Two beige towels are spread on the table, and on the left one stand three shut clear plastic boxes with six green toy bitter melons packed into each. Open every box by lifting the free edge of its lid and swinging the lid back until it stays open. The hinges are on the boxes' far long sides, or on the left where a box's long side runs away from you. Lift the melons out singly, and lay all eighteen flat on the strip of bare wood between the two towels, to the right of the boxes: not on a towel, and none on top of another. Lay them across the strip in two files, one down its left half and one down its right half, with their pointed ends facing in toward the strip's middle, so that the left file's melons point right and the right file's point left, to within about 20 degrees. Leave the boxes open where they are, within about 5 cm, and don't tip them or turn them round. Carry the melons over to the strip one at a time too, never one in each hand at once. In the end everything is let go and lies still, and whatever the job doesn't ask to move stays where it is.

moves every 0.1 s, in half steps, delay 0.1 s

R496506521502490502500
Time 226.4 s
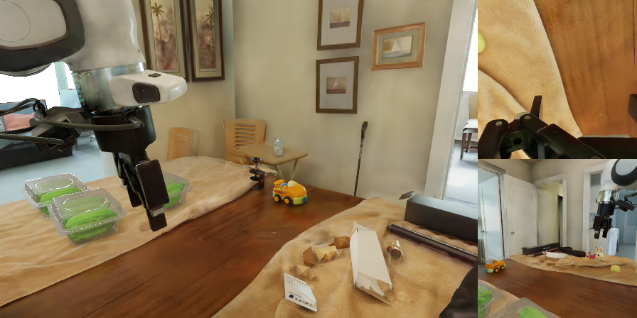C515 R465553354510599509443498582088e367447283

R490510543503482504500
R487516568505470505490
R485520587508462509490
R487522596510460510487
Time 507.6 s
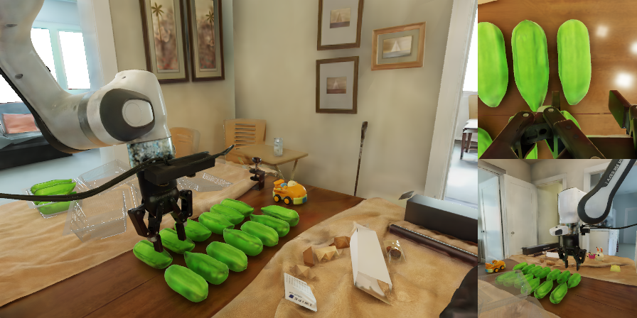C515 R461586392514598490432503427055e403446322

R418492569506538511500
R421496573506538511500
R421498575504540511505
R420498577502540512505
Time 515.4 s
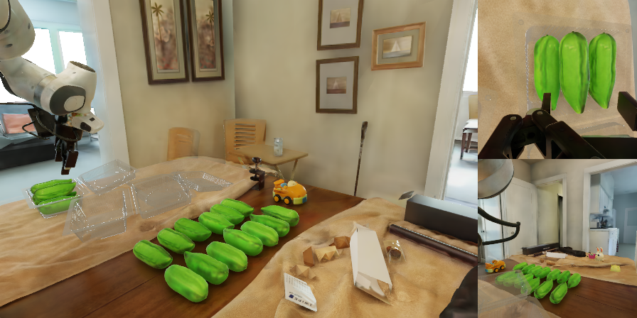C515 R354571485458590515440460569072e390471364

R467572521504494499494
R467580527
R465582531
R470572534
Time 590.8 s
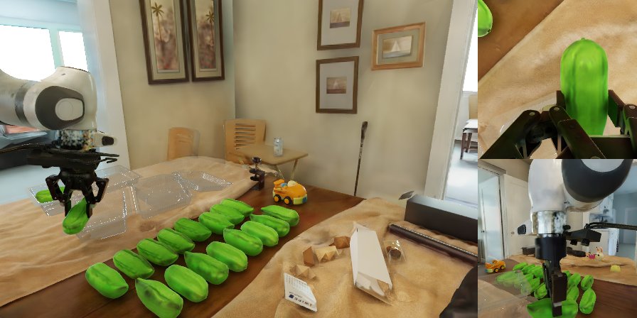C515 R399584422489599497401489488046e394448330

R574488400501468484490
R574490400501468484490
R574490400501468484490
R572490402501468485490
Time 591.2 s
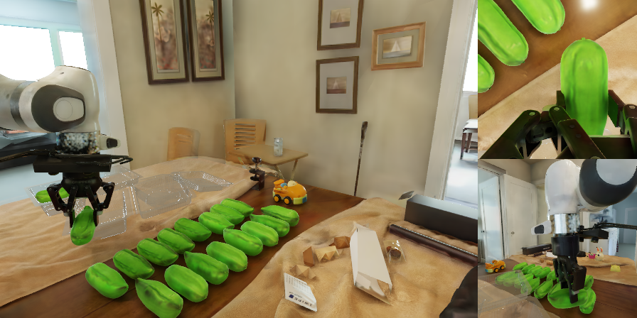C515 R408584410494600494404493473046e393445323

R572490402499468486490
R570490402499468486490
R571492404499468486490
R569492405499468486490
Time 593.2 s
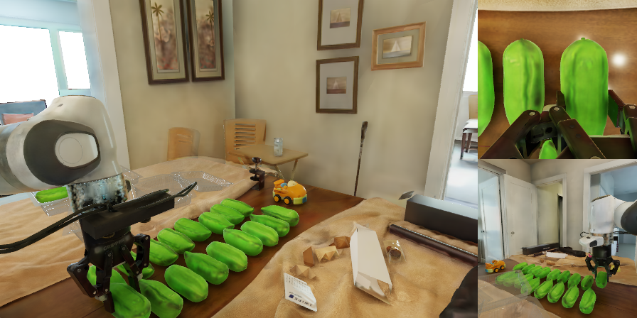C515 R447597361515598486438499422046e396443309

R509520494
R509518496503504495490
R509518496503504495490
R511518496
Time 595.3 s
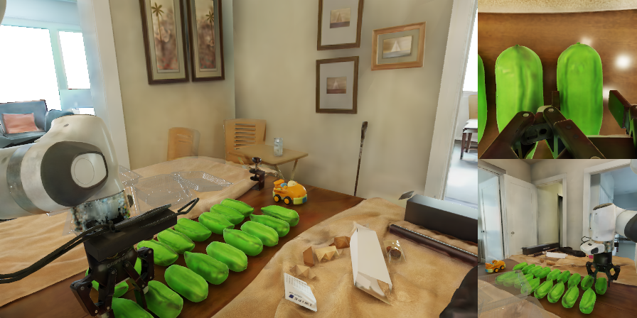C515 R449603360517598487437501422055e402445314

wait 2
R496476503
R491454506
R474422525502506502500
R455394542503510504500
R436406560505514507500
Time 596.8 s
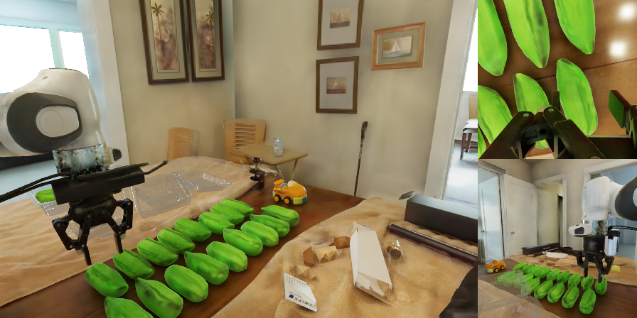C515 R431586382508600497419505442055e390442306

R430504589501530516505
R429504592501530516505
R428506590501530516500
R426506590502530518500
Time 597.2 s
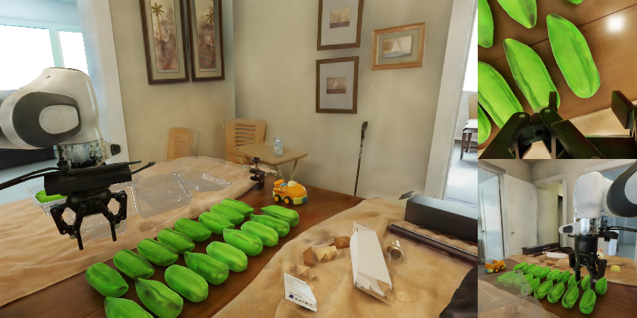C515 R423586394503600500411503455060e391443311

R424506591502530518500
R424506591502528518500
R423508593502528518500
R423508593500528518500
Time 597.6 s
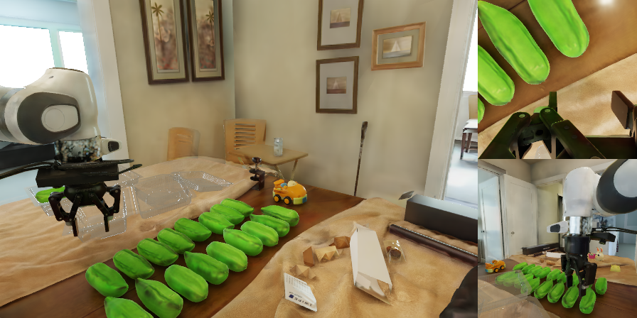C515 R414585406497600503405498469060e392444318

R423508593500530520500
R421508593500530520500
R419508594500530520500
R418510592500528520500
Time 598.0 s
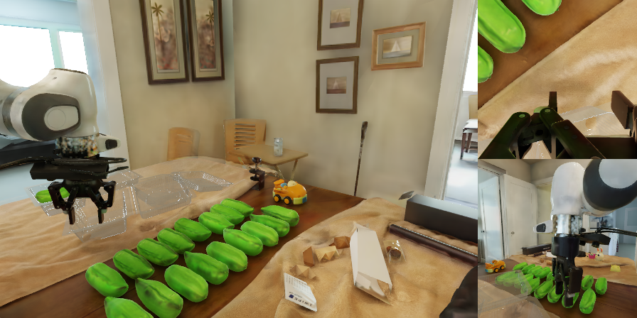C515 R406585418492599506402493483060e393446325

R417510594500528520504
R417510594500528520500
R417510594500528520500
R417510594498528523500
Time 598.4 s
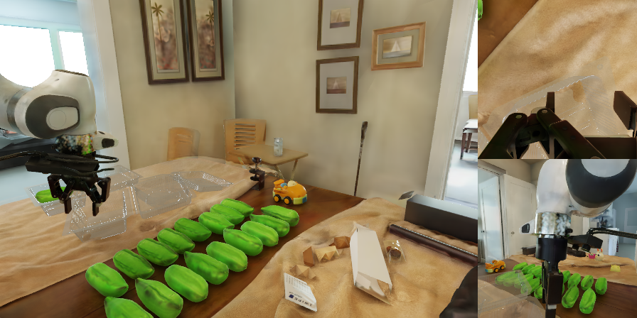C515 R397585429486599509401486497064e393448332

R417510596498528523500
R417512594498528523500
R415512594498528523500
R413512595498528523500
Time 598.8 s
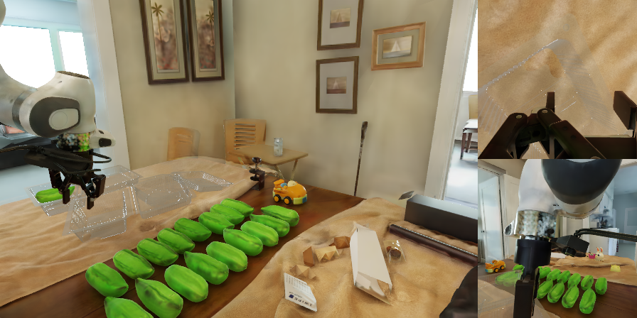C515 R388584441480597513403479512064e393451339

R413512595496528523500
R413512595497528525500
R411512595497528525500
R412512593497528525500
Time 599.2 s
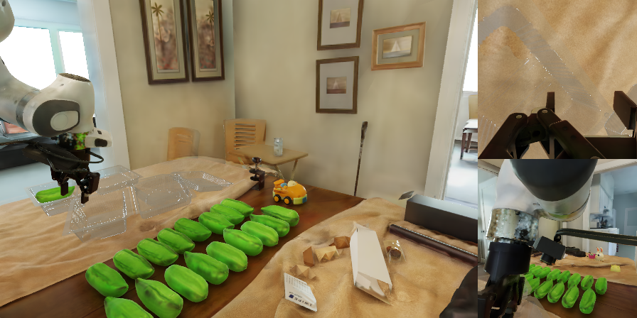C515 R379584453475595516408471525064e392455346

R410512593495528525505
R410512593495528525505
R410512593495526525505
R410512593495526525500
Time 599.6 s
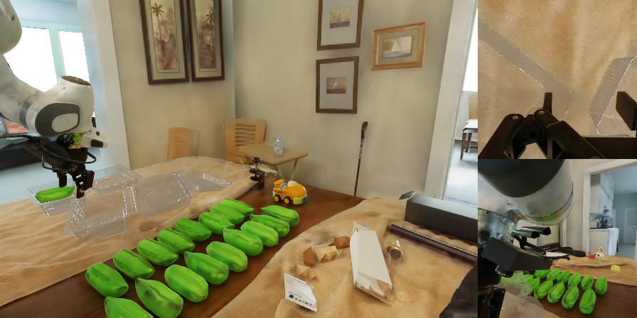C515 R371584465470593520415464538069e392460353

R408512592493526528500
R410512591493526528500
R408510590493526528500
R408506590491524528500
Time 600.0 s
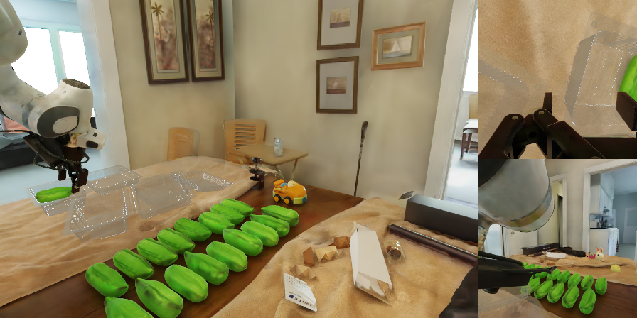C515 R362583478465591524424458550069e390467360

R409504585491524528500
R425506564493516524500
R431506554492514522500
R438504547490512522500
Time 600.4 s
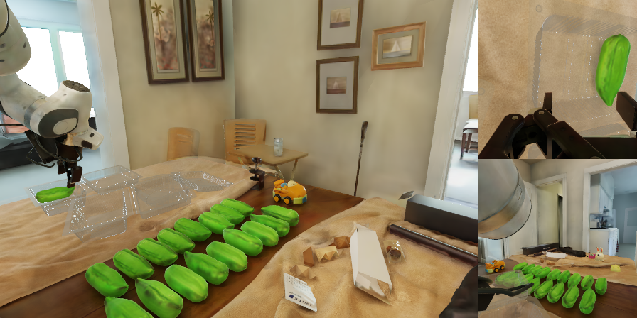C515 R354583489461588528434452558069e388473366

R439500543490510522500
R442500538492508520500
R445500531493506518500
R448502525493506516500
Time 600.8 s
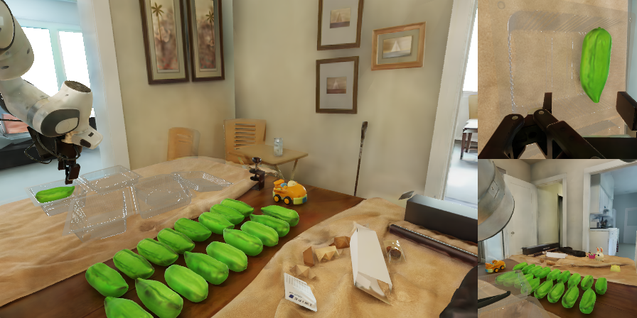C515 R350581495458586529441450563069e387477369

R451502520493504516500
R454502515493504514500
R456504515493502514500
R458504513493502514500e499528516
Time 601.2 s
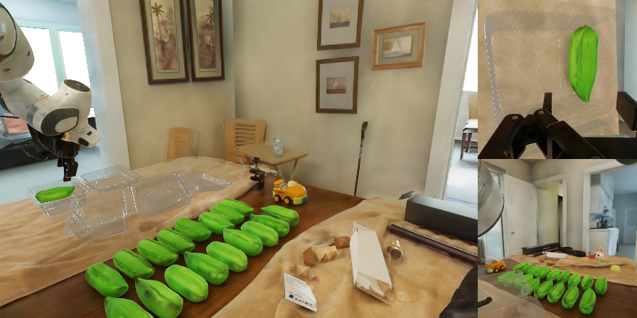C515 R347580498457585530444448565069e386479370

R461506510493502514500
R464508505492500512500
R467510500492498510500
R471512498494498509500
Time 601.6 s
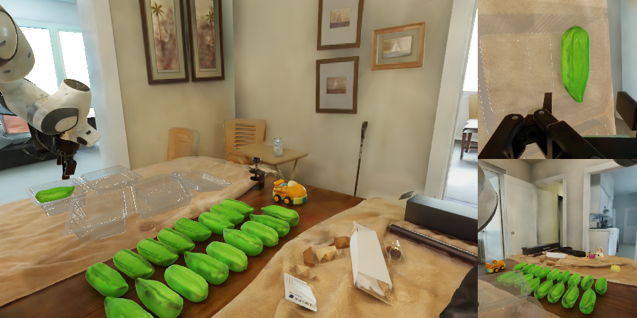C515 R346579500456584531447448566069e386480371

R473512497494496509500
R473512495494496509500
R473512495494496509500
R477510498495498507500
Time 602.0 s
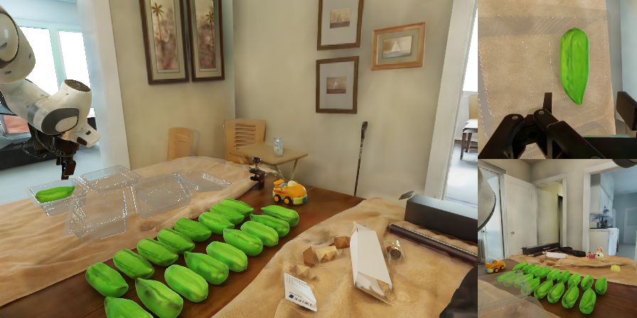C515 R345579500454584530447448567069e386481371

R485506499497498505500
R492502500
R496498501
hold
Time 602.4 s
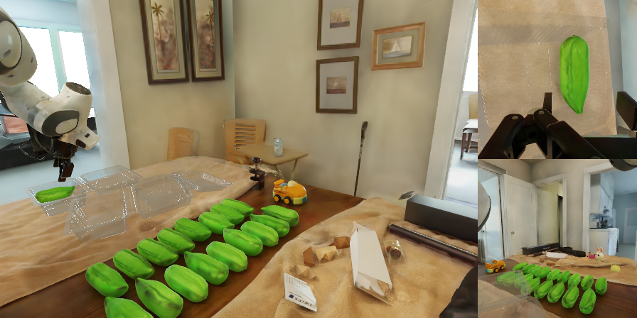C515 R342580500452584528447448567069e386482372

hold
hold
hold
hold
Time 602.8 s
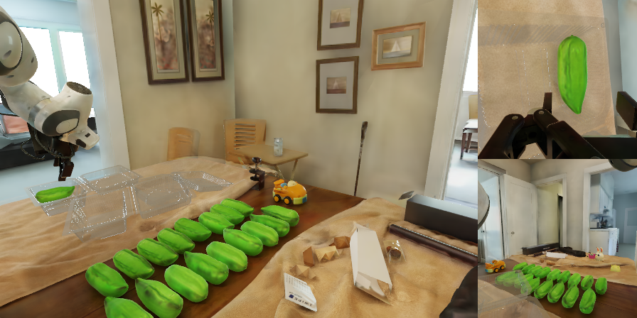C515 R342580500452583528448448567069e386483373

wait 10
R493520505
R485540515
R474560525500500500492
R469574537502500500492
R466576545502502500494
R467576551
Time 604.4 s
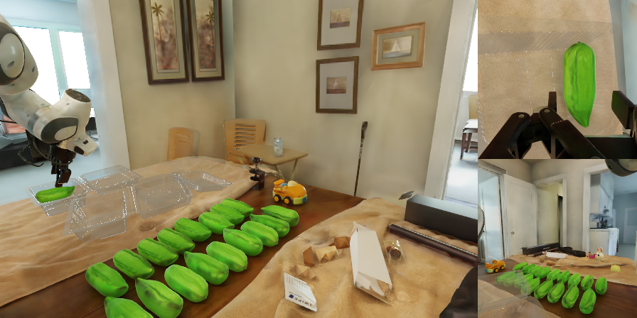C515 R338587500451583525447449568061e385487375

R473564550506504499500
R479556549505504497500
R481552547505504497500
R478554545505504495500
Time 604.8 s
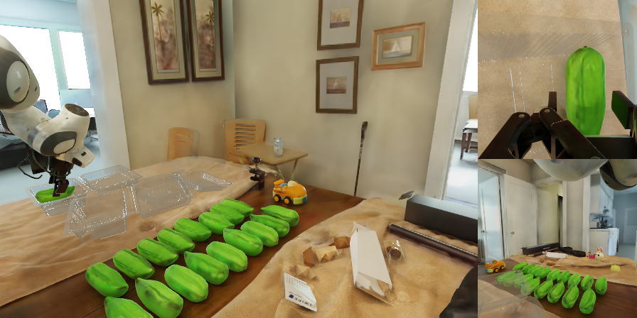C515 R333596503450583525448448567061e382497379

R487542539505504495500
R496528533503506495500
R504516530503506493500
R511508524503506493500
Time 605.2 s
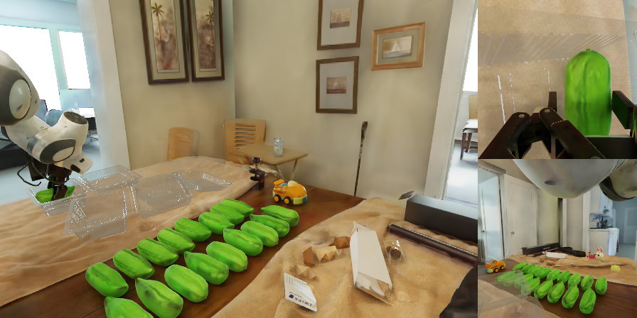C515 R330602505449582525448447567061e380503381

R510506520503506493500
R509506516503504493500
R509508515501504494460
R504508509501502496460
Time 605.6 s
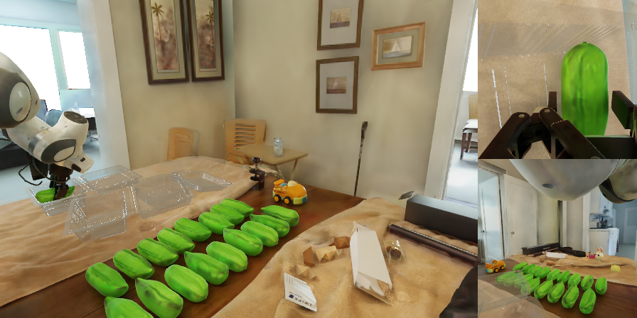C515 R330601507450583527448447567059e380504381

R503506505502502498460
R502504502500500500460
R504504499500500500460
R504504499500500500460
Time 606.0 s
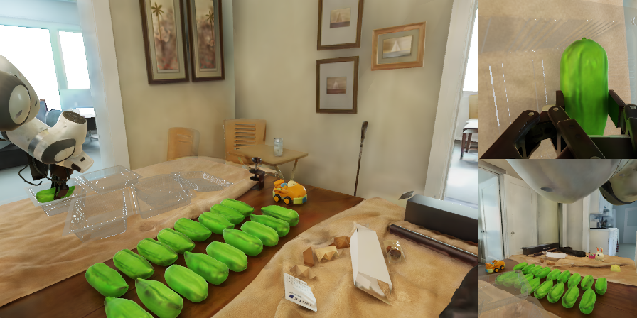C515 R330602508452583528448447567048e379506381

R504504499
R504504499
R504504499
R504504499
R507496493
R508486488
R511478484
R514470477
R513462471
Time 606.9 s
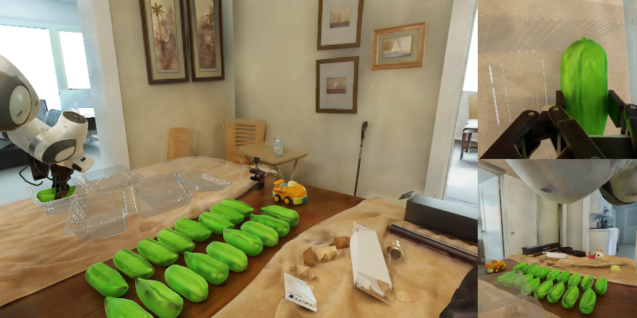C515 R331602509452583528448447567048e379505381

R511456465
R510444459
R511434455
R516420446
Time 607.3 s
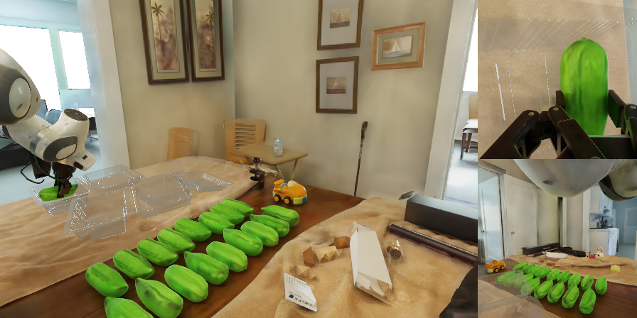C515 R334599508453583529449447568048e381502380

R518408437
R519402433
R517402429499494504490
R508424437499494504490
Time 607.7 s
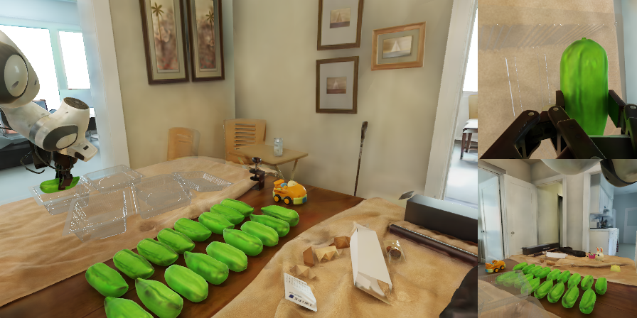C515 R339590505454584529449448568048e383493377

R497448445499494504490
R489468453499494504490
R484478460499494506490
R483478467499494506490
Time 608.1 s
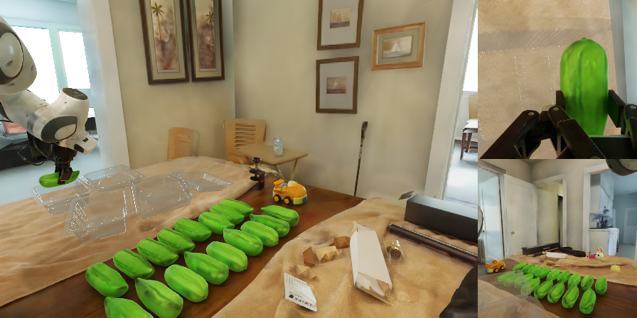C515 R341585502455584529448449568048e384486374

R484474473501494506490
R487476476501496506490
R494484479
R497496484
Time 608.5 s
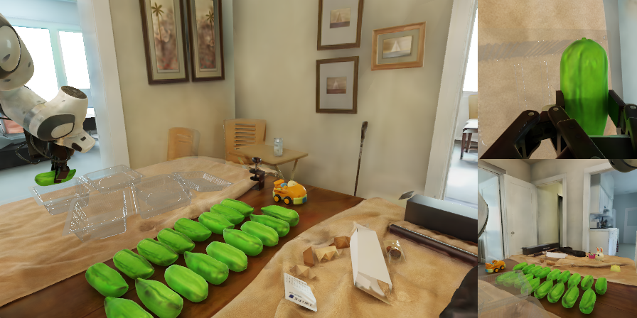C515 R339582499452583528448447567048e385483373

R500504492
R500506498
R499506504
R499502506
